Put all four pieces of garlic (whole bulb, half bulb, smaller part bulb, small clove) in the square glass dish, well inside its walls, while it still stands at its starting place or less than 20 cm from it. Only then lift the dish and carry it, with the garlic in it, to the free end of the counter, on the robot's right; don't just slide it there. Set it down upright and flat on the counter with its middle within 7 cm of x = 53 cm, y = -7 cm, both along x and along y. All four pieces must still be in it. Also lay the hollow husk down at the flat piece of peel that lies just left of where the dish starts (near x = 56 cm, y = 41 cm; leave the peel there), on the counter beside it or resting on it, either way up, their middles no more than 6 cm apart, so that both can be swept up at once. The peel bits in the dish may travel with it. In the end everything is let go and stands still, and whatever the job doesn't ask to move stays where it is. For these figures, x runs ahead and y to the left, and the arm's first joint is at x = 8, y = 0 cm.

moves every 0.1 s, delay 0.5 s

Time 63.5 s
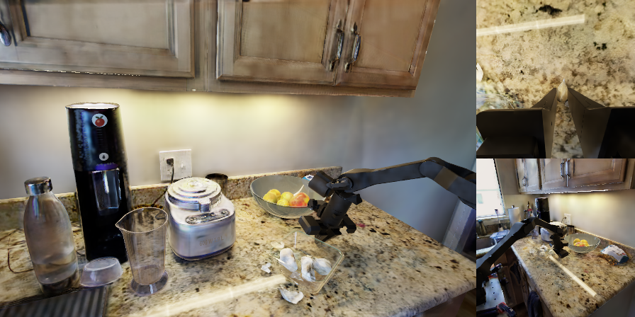C518 R573622415480597516594514532011

R500484500504493499500
R500484501504494499500
R500484501504494499500
R500484501504494499500
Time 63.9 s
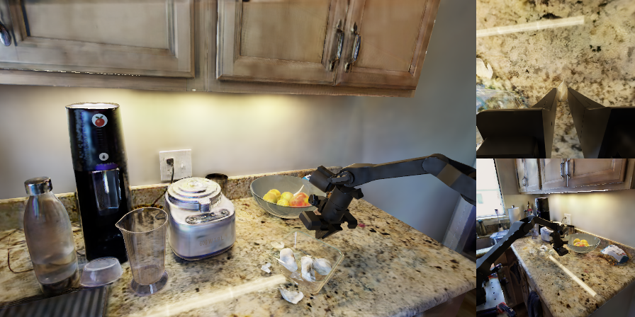C518 R573617415480597516594514532011

R500484500504494499500
R500485500503494499500
R500490500502496500500
R500496500
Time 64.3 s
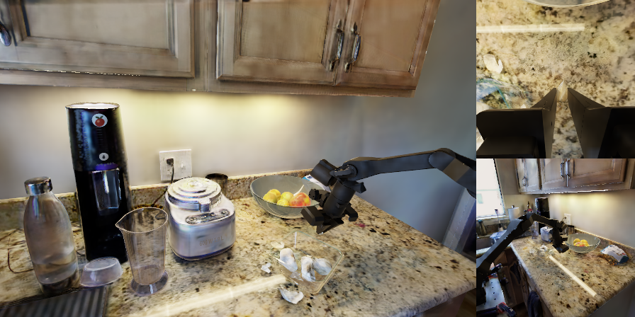C518 R573612416480596519591511541011

hold
hold
hold
hold
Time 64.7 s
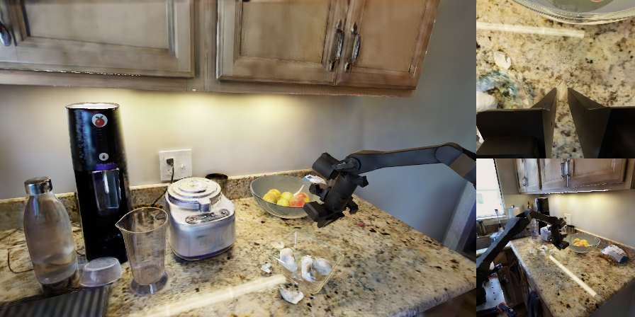C518 R573606416480596521587508549011

R487499491502497499500
R460498468505490498500
R439498446508484498500
R447498449507486498500
R476500475504493499500
R497500497
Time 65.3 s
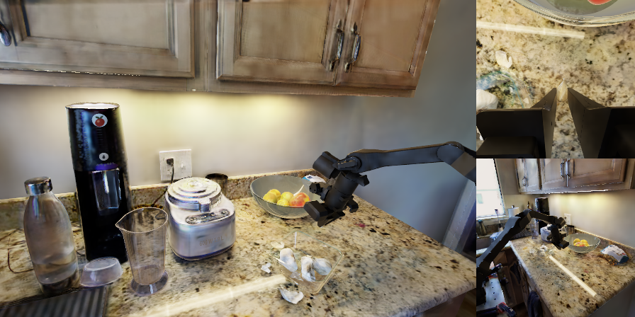C518 R572606415479595521586507550011

R503501503
hold
hold
hold
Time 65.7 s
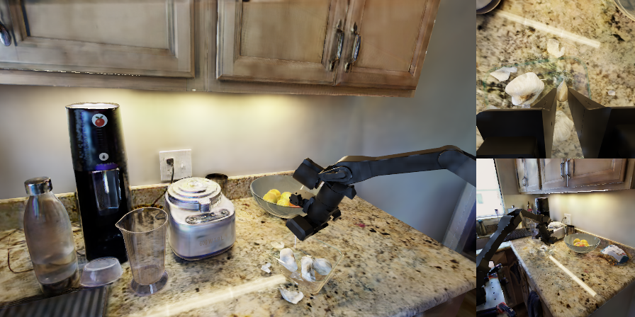C518 R553605398477594525576501565011

hold
hold
R500507500
R500513501
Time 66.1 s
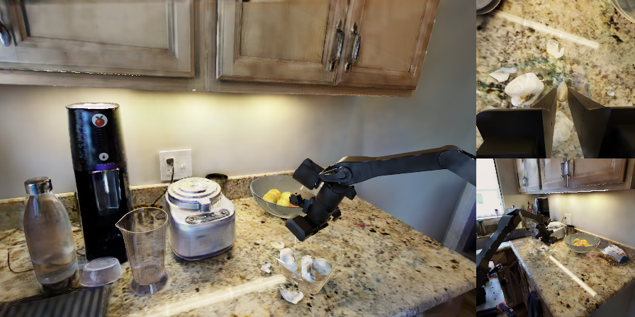C518 R554605398477594526576500565011

R499515501
R499515501
R499511500
R499512500
R499513501
R499515501
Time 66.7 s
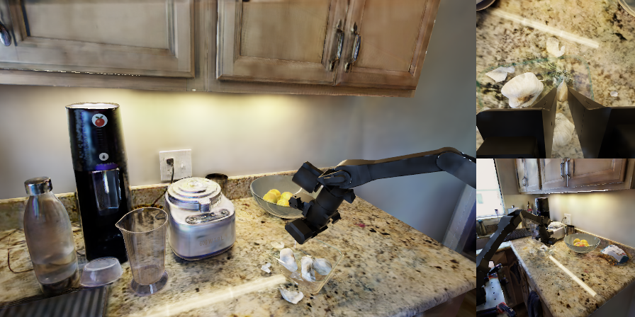C518 R554608398477594526576500565011

R499516501
R499512501
R500508500
R500506500
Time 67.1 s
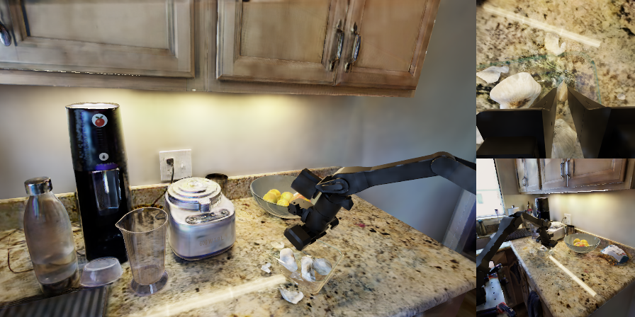C518 R553613399477594526576500565011

R499504499500500500514
R499500500500500500512
R500499500500500500508
hold
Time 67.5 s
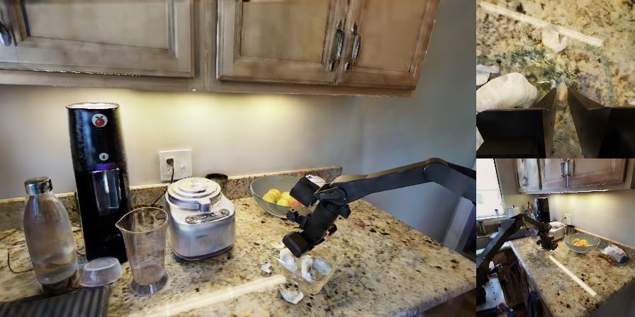C518 R553618399477594526576500565011

R500497499
R499494499
R500489501
R500486500
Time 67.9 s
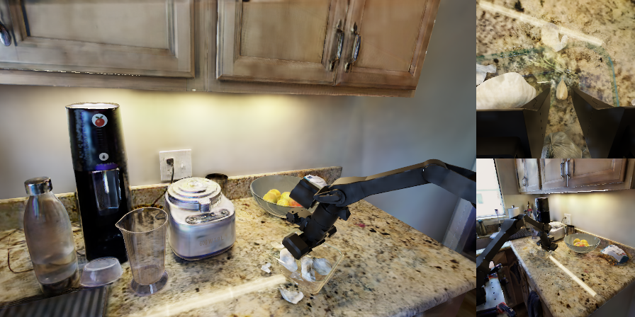C518 R553619399477594526576500565024

R499483500
R500483500
R500484500
R500484500
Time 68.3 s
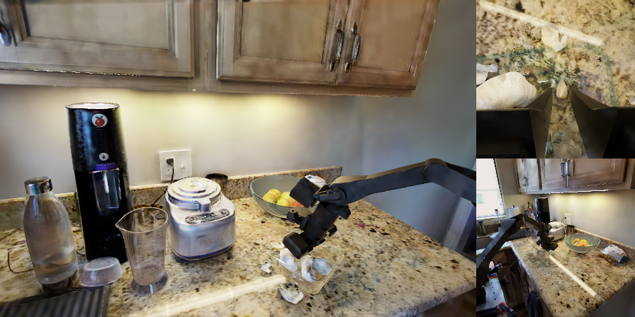C518 R553618399478594526576500565021

R500484501
R500489500
R500489500
R500488499
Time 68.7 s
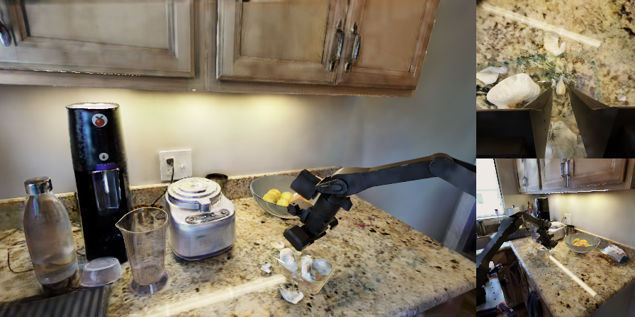C518 R553612399478594526576500565021

R500490500
R500495500
hold
hold
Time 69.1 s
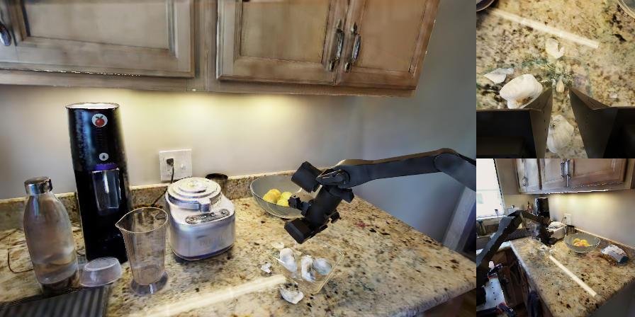C518 R553607399478594526576500565021

hold
R505500501497498501500
R519503504491494501500
R534503505483490503500
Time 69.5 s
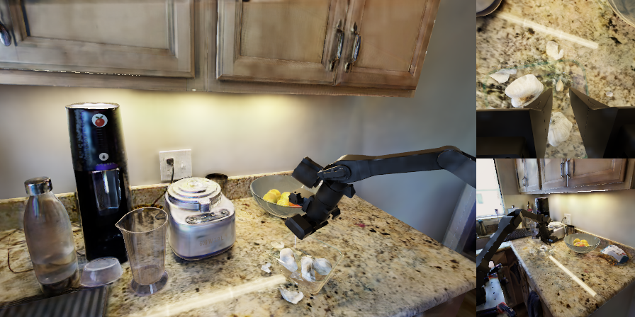C518 R553604399478594526576500565021

R541499504480488507500
R538496501482490509500
R525495500488493507500
R510496499494497504500
R501497499
R499501498
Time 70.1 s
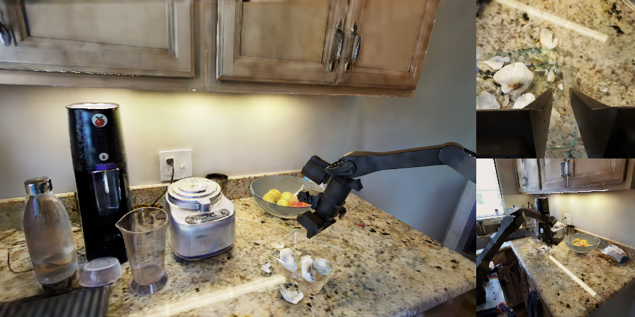C518 R562605401473596509570513570021

hold
hold
hold
hold
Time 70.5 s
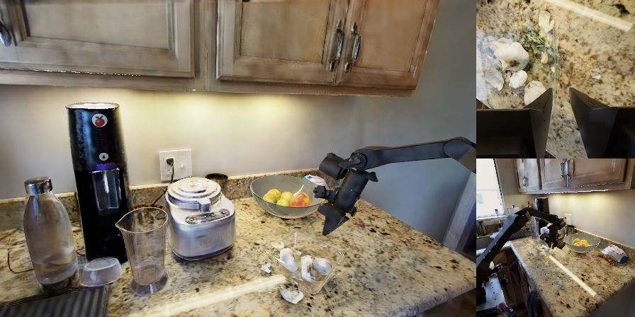C518 R571603401465593493563529572021

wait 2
R497505500
R495511500
R493514500
R493515499
R495512499500501500500
R495512499
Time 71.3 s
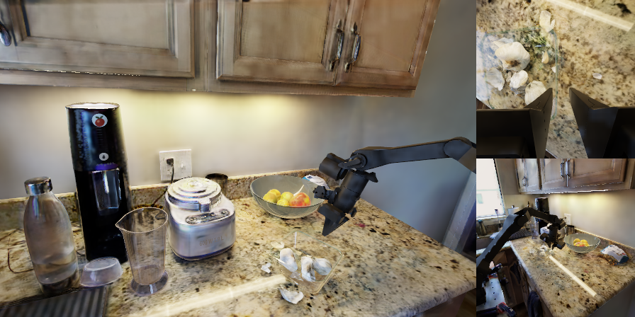C518 R571603401465593493563529572021

R494513499
R493514499
R493513499
R495512500500501500500
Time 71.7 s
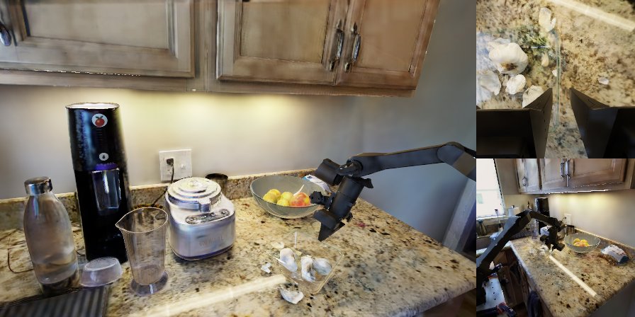C518 R568608400465593493563529572021

R496508500
R498507500
R499504500500500499478
R500503499500500499478
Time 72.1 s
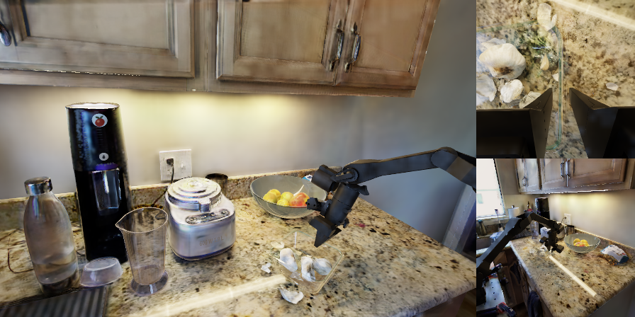C518 R566613400465593493563529572021

R500500500500500500491
hold
hold
hold
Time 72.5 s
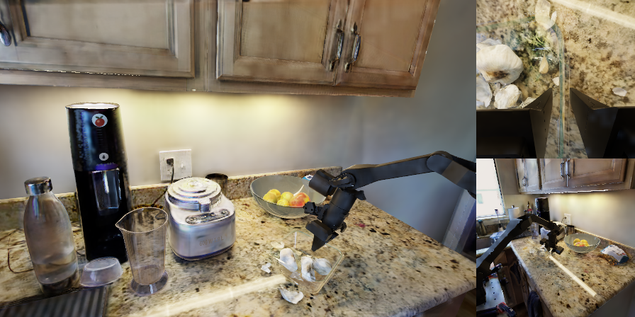C518 R565616400465593493564529571015

R500498500
R500495500
R500493500
R500491500
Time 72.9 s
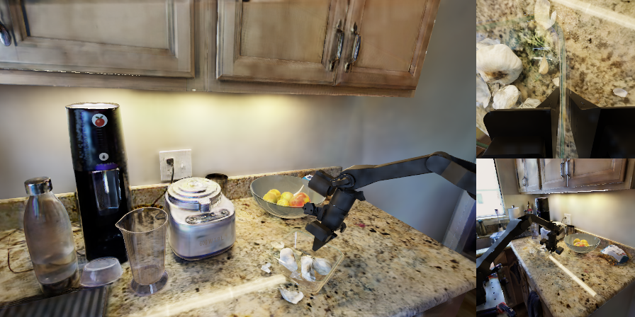C518 R565616400465594494564529571004

R499485501
R499481502
R499480502
R498480501
R498482500
R499488501
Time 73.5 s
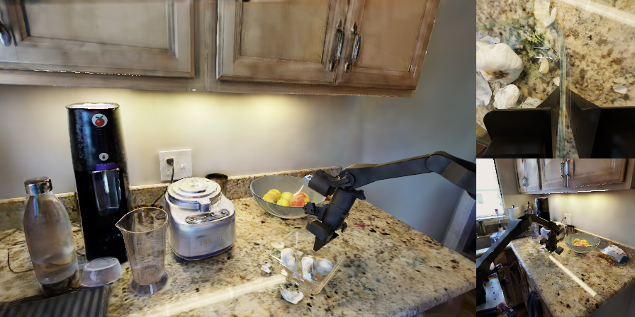C518 R565615399466594492564529571004

R499493501
R498495502
R498496502
R498496501
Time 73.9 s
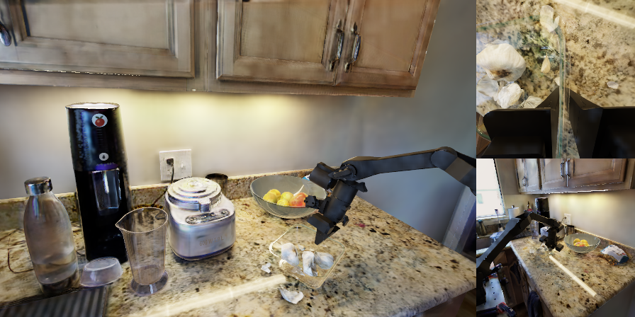C518 R565610399467594492565529571004

R499496500
R500498500
hold
hold
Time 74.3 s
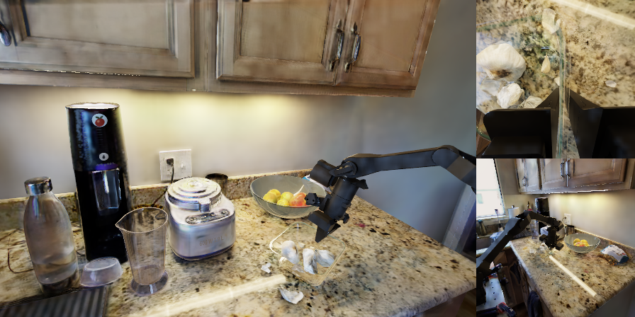C518 R565608399467594493564528571004

hold
hold
R507500506500502500496
R525501520500507500496
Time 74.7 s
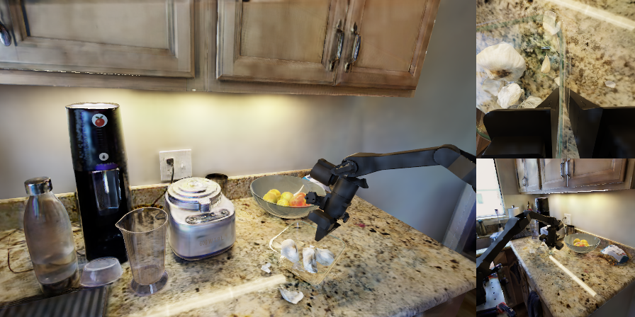C518 R565607399466594493564528571004

R551502536500513500496
R578503547500518500496
R598503549500522500496
R612504543500525499496
R618506530500527499496
R617506517500526500496
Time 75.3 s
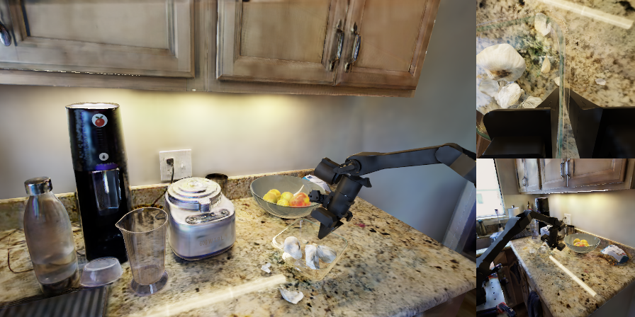C518 R571607404465594495568529567004

R608507504500524500496
R591505494500520500496
R567504489500516500496
R540502491500509500496
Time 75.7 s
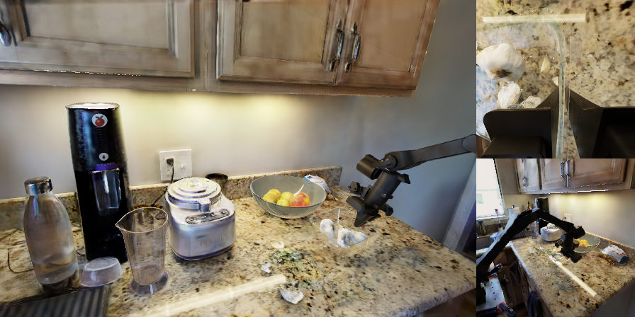C518 R611608422466594506586529542004

R515502496499504500496
hold
hold
hold
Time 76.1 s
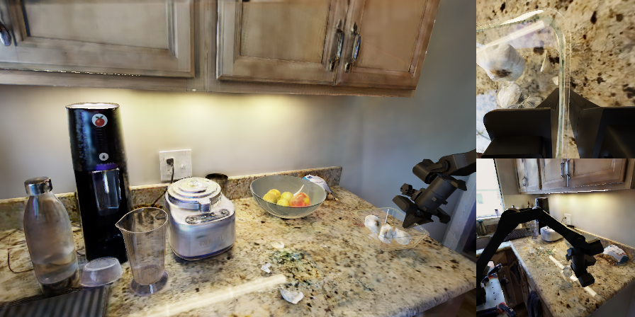C518 R651610423470594517595528513004

hold
hold
hold
R499505500
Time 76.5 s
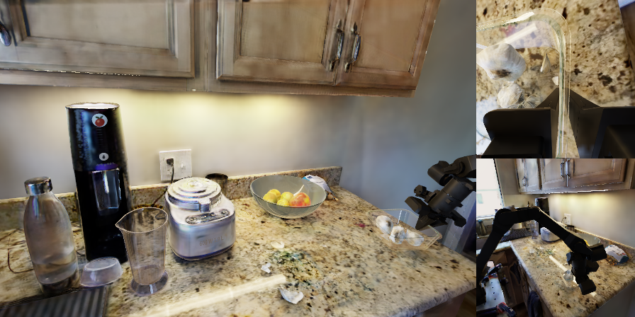C518 R657610422471594519596528508004

R500510500
R500512500
R500512499
R500510499
R500508500
R501507500
R501506500
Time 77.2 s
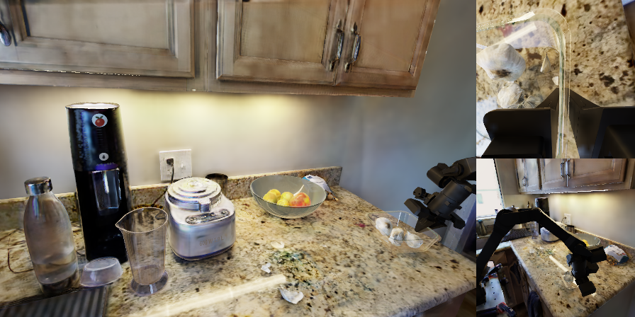C518 R657612422471594518596528508004

R500505499500499500520
R500503499500499500520
R500501498500500500518
R501502498
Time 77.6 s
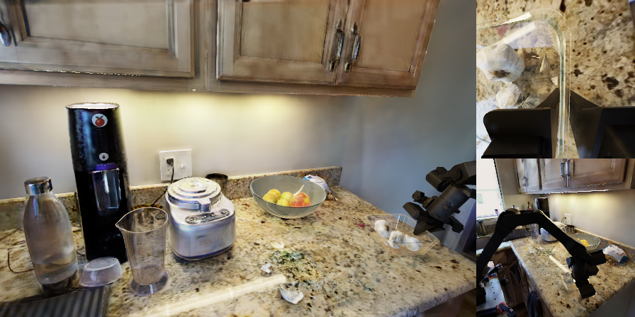C518 R657615422470594519595529508004

R502500498
R501498498
R504492497
R505489496
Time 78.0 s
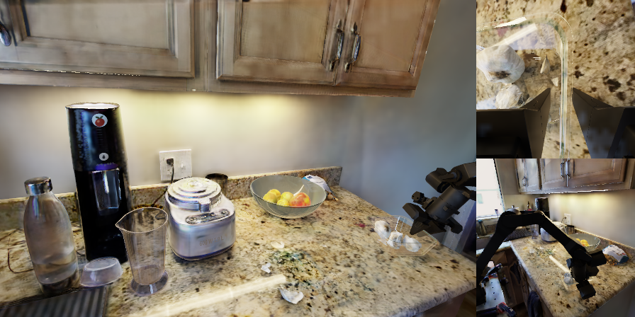C518 R657616423469593520595530509026

R506487496
R505487496
R505488495
R504494497
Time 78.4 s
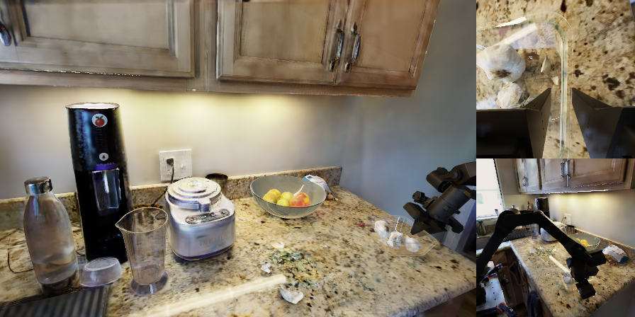C518 R657615422469593520595530508024

R504493498
R504490496
R505487495
R505487496
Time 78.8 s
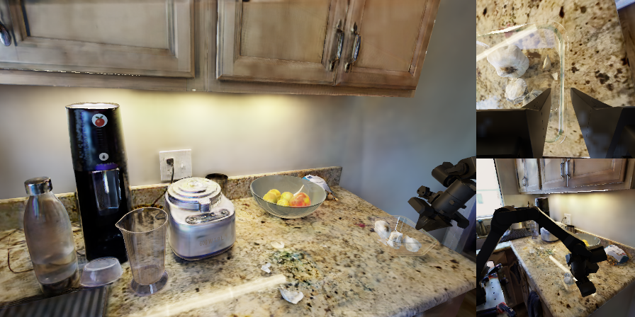C518 R659609421470593520595529508024

R505488496
R503493497
R504494498499500499540
R504491497499500499540
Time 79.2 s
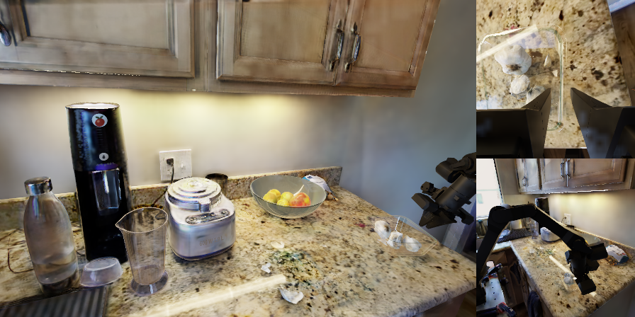C518 R661605420469593520595529508024

R503494497500500500538
R502500498500500500517
R502502499
hold
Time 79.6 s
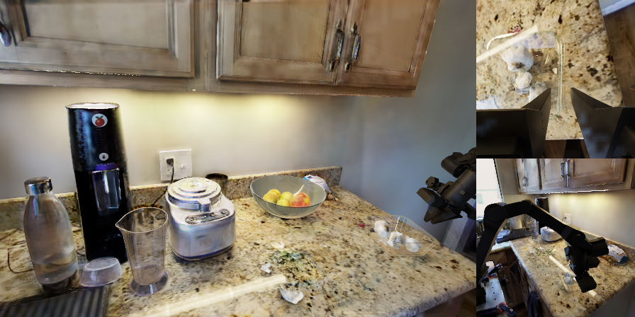C518 R662600419469593520595529508031

hold
R500502499
R500502499
hold
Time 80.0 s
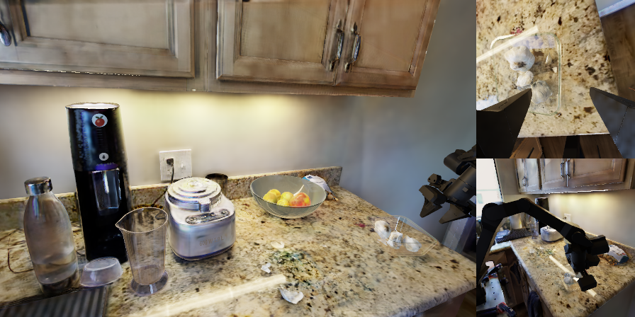C518 R663598419470593520595529508075

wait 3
R497501500
R488501502500497499500
R473502504500493498500
R459503506501490497500
R446505505501488496500
R435506502501486496500
R426505498502484496500
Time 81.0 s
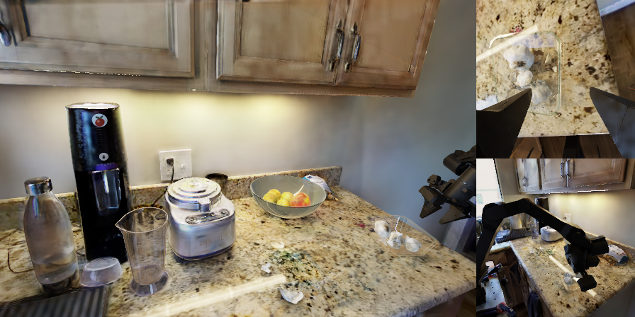C518 R662599419470593519595529509075

R418506492502482495500
R411508484503481495500
R407507476504481495500
R406507466504480496500
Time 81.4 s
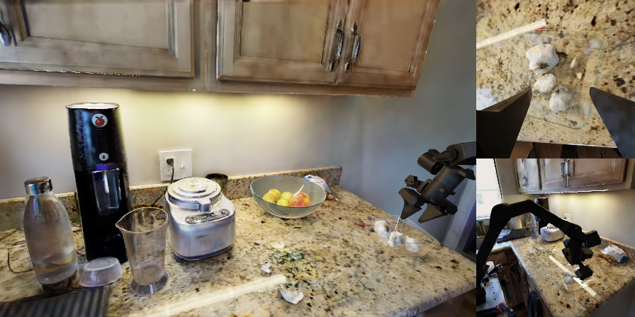C518 R645601420472595515594525523075

R407507458505480496500
R411508450505480497500
R418508444506481497500
R425507439505482498500
